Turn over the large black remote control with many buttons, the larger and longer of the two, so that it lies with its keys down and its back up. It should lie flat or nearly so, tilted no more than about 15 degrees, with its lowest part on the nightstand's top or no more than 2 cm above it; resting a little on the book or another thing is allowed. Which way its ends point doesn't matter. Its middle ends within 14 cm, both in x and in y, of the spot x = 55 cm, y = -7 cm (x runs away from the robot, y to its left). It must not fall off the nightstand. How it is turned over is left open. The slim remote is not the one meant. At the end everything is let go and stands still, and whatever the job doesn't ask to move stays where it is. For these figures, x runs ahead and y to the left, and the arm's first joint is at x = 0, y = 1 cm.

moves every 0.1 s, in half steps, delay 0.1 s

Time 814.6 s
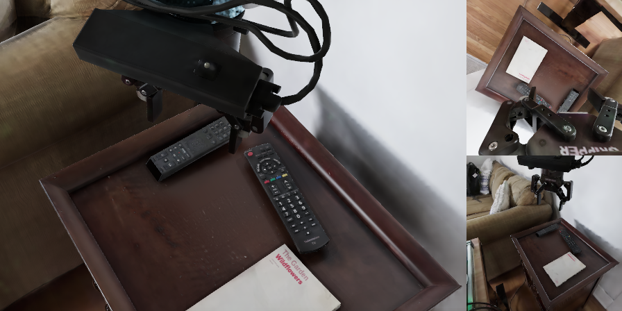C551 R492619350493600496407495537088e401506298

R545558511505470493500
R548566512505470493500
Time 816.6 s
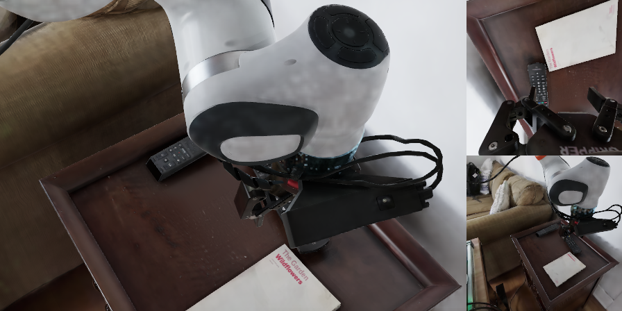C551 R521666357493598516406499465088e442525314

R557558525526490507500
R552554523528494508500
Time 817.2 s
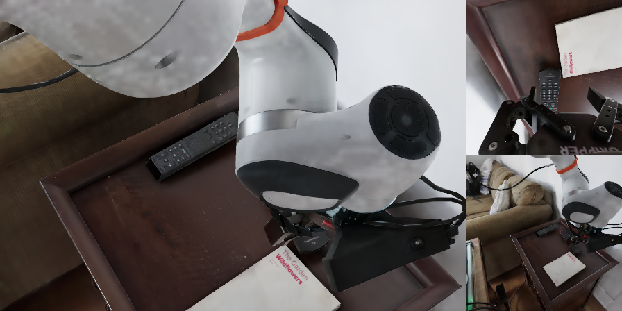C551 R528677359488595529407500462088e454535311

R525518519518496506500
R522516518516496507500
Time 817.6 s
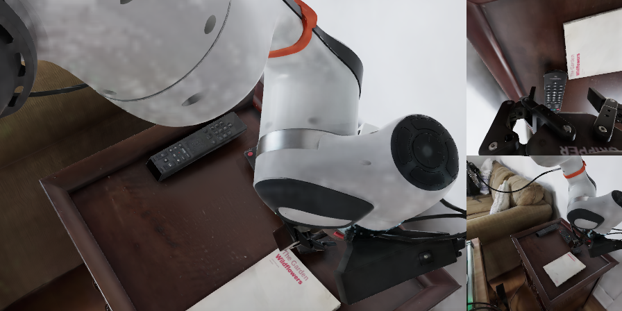C551 R530679360486593534407500462088e457539310

R520510516515496505500
R517506513513496503500
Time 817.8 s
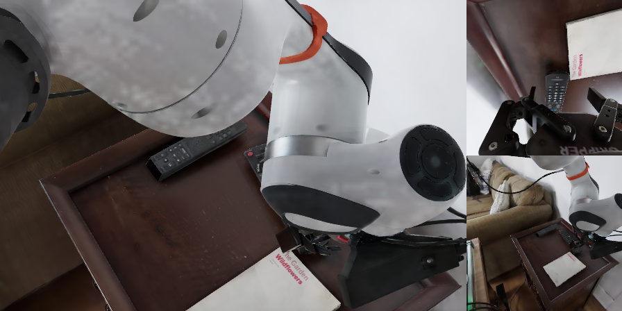C551 R531681360484592536408499462088e459541309

R513502514511496504500
R509498512509498502500
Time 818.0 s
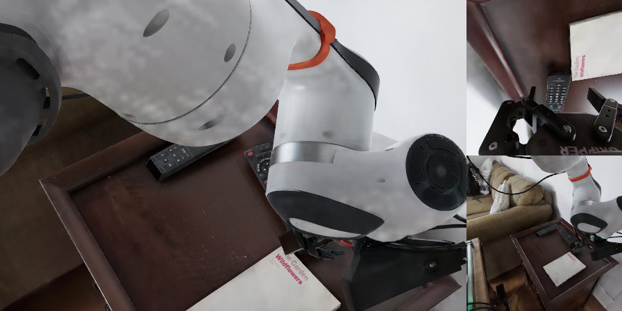C551 R532682360484591537408499462088e460542308

R509496512509498502500
R506496511507498503500
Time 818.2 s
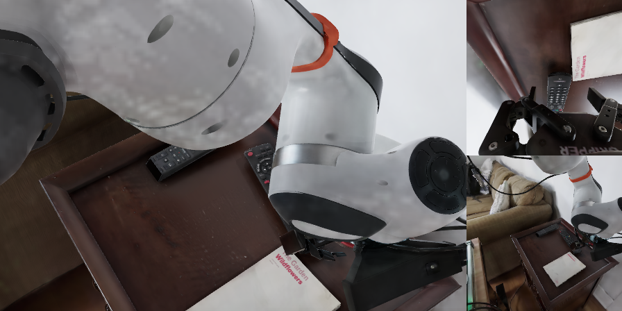C551 R532682360484591538408499462088e460542308

R508496510506496501500
R508498507506498501500
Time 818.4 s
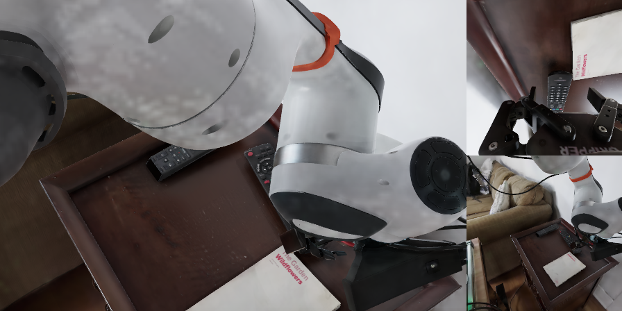C551 R532681361483591539408499461088e460542308

R505500505
hold
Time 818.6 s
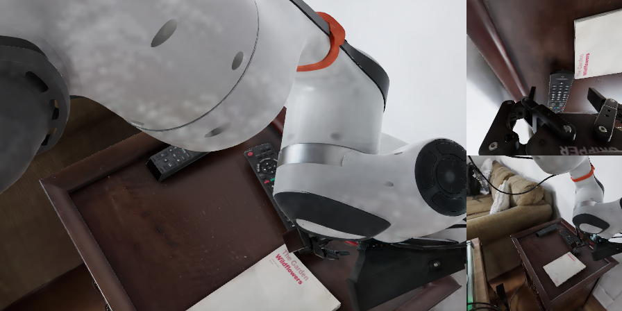C551 R533681362483590540408500461088e461543307

hold
hold
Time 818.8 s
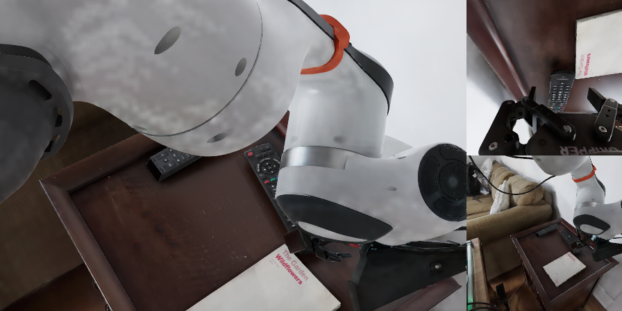C551 R533681361483590541408500461088e461543307

hold
hold
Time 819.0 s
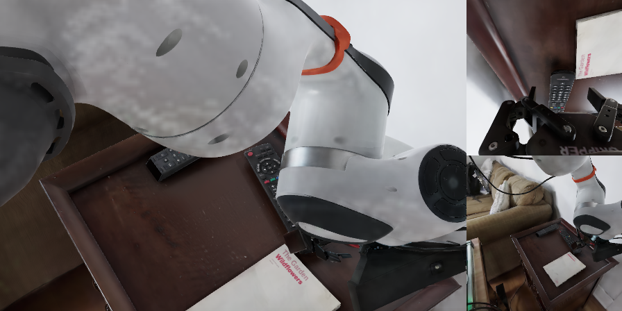C551 R533681362483590541408500461088e461543307

hold
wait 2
R490514500498500500487
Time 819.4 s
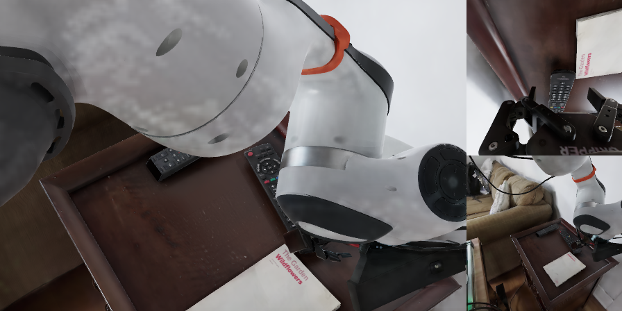C551 R533681362483590541408500461088e461543307

R484528501498500500487
R478536503498500500489
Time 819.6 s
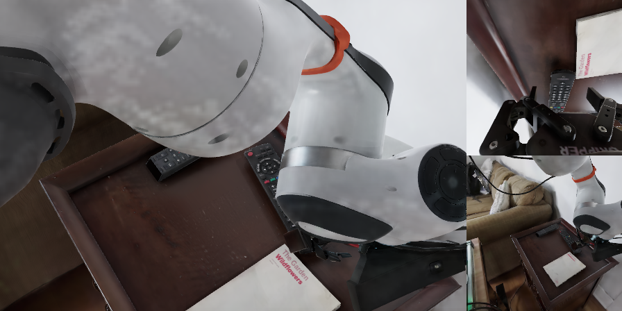C551 R532682362482590541408499461077e461544307

R479538505
R486536503
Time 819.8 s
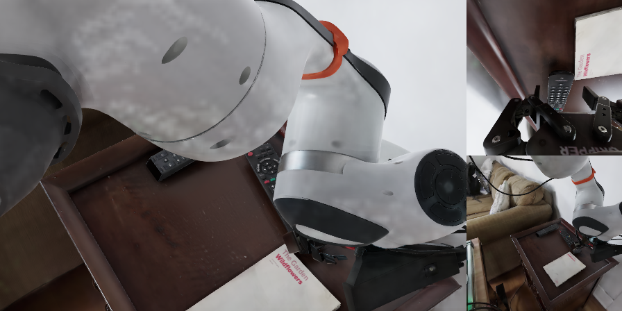C551 R531685362480589541408498460075e462545307

R494532499
R498528498499502494500
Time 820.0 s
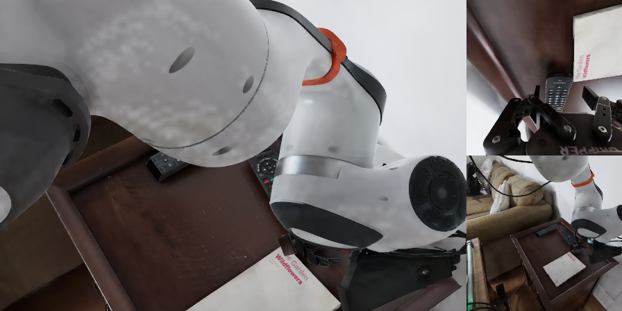C551 R530687363480589541408498460075e463546308

R502526498499502494500
R502524500499502494500
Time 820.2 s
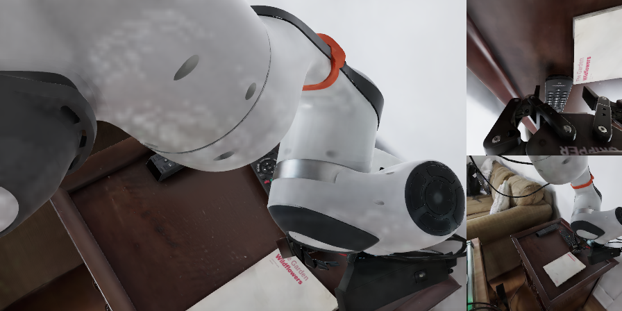C551 R529688363480589541408498460075e463547308

R504522499497502495500
R504522499497500495500
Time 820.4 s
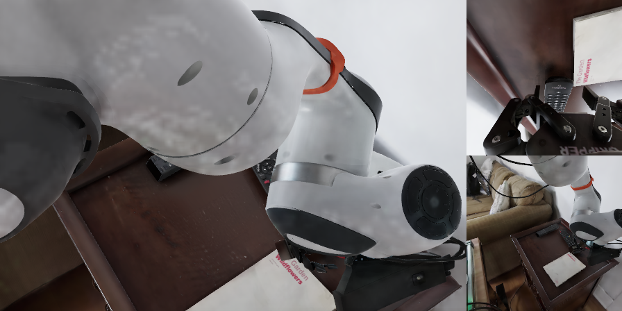C551 R529690363480589541408498461075e463548308

R506518499499500494500
R506514501499500494500
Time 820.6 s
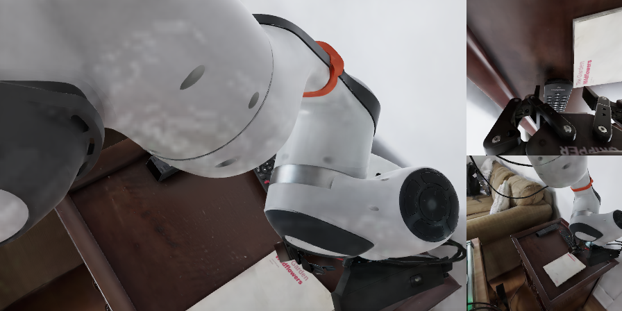C551 R529690362480589541408498460075e464548308

R508510500499502494500
R508508500499502494500
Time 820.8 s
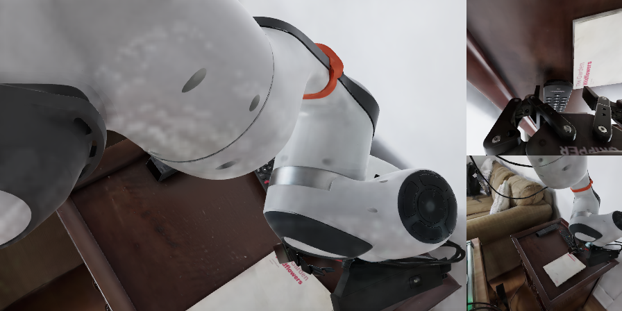C551 R528691362480589541408498460075e464548308

R510506500499502494500
R508506500499502494500
